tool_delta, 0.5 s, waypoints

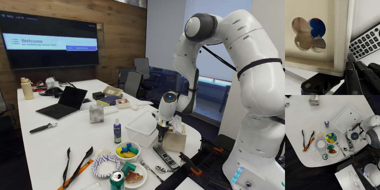R 130 566 747, -4 97 26, -20 25 -95, 0. Camera 641, 1 33 94, 100 -3 0

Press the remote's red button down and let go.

R494494523501498501501
